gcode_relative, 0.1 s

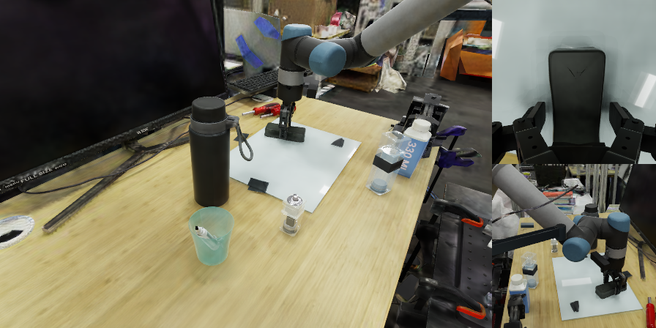R 651 -188 27, -1 0 -100, -30 95 0, 65. Camera 303 581 450, 45 -70 -56, -83 -56 4

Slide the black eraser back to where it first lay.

G91 G1 X-0.3 Y0.7 Z-0.9 A0.0 B0.0 C0.0 S25.5
